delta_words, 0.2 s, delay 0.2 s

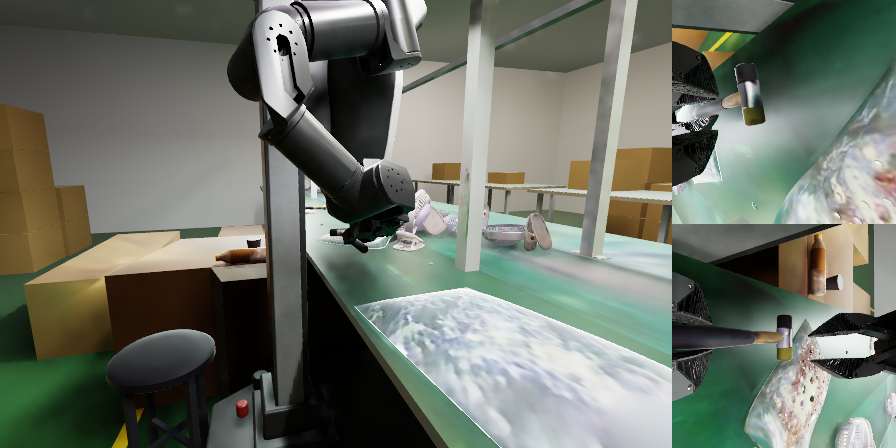R 48 196 844, -23 49 84, 97 0 26, 21. L 23 149 984, 23 69 -69, 97 -17 16, 29. Camera 264, 0 18 98, 100 1 0

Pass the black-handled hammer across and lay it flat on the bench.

R right 0 close 21 L left 11 up 3 near 9 tipnear 4 ccw 5 tipleft 8 open 1
